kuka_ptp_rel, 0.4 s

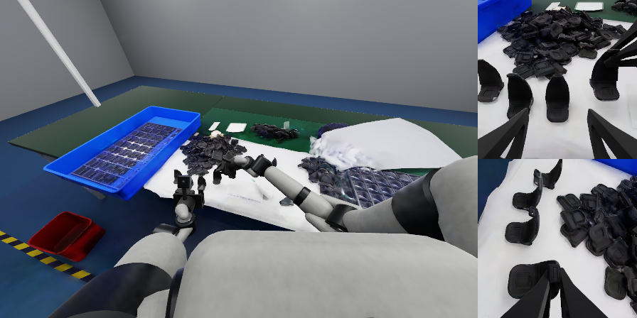R joints -13 10 -44 -98 -21 25 -48, 498 170 80, 16 77 -62, 98 -2 22, 8. L joints 54 45 19 -149 34 17 12, 400 251 86, 93 -1 -36, -1 -100 -1, 57. Torso joints 673. Base. Camera 64 62 595, 71 1 -70, 2 -100 0

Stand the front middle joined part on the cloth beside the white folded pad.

R: PTP_REL {A1 1.17, A2 -1.56, A3 -0.24, A4 3.99, A5 -1.22, A6 -2.75, A7 0.99}
R: GRIP(0.0)
L: GRIP(58.4)
